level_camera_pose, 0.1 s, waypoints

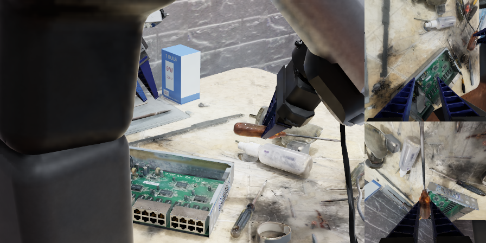R 146 421 866, -30 87 39, -11 37 -92, 23. L -63 401 976, 54 83 -11, 51 -43 -75, 47. Camera 544, 0 42 91, 100 0 0
R537605467470587539489537408023 L484600494554583489551457425047

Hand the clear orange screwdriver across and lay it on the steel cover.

R532604472462582542525553419000 L495598488563575483544446428047
